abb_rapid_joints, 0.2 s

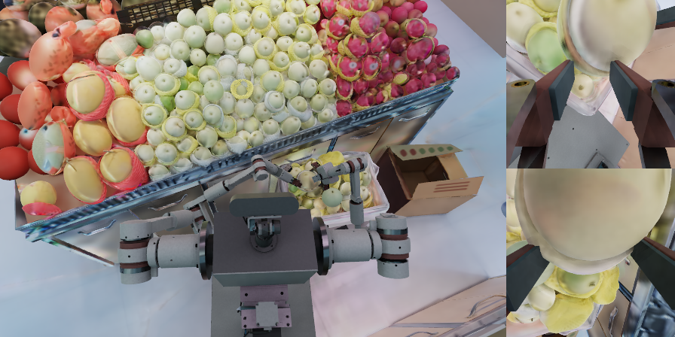R joints 116 -78 -94 -116 25 119 -97, 415 -269 918, 33 16 -93, 85 38 36, 71. L joints -114 -106 156 -97 -25 85 -38, 383 -173 934, 4 -57 -82, -63 -65 42, 35. Camera -199 24 2222, 46 0 -89, -3 -100 -2
T_ROB_R: MoveAbsJ [116.2,-77.6,-94.2,-116.2,24.8,119.3,-96.6], vmax, fine, tool0;
T_ROB_R: g_MoveTo 71.4;
T_ROB_L: MoveAbsJ [-114.1,-105.8,155.9,-96.7,-24.7,85.3,-37.8], vmax, fine, tool0;
T_ROB_L: g_MoveTo 34.6;

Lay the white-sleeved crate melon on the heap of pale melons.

T_ROB_R: MoveAbsJ [117.9,-78.5,-94.5,-116.4,27.1,116.3,-99.5], vmax, fine, tool0;
T_ROB_R: g_MoveTo 72.0;
T_ROB_L: MoveAbsJ [-114.4,-105.3,158.6,-101.6,-17.7,89.0,-44.0], vmax, fine, tool0;
T_ROB_L: g_MoveTo 33.8;
